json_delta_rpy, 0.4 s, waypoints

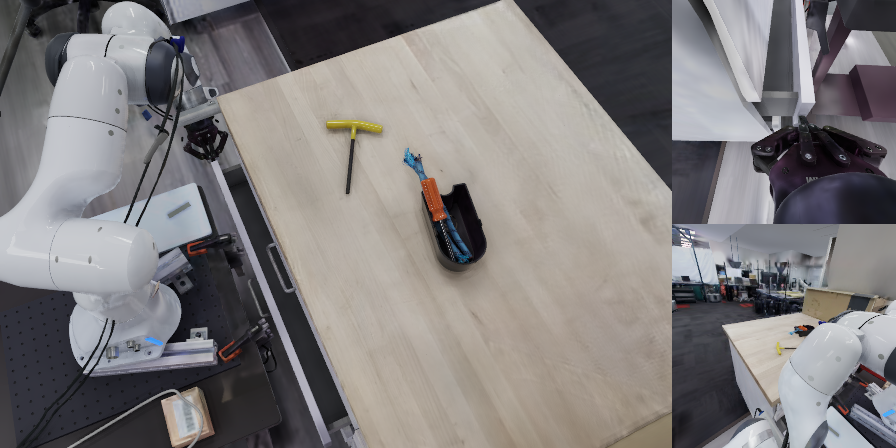R 240 419 -244, 3 -68 -73, -100 -3 -1, 0. Camera 250 -436 1014, 16 41 -90, 93 -38 0

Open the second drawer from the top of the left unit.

{"arm": {"position": {"x": -5.0, "y": -10.5, "z": 3.6}, "rotation": {"roll": -3.0, "pitch": 0.0, "yaw": -0.2}}}
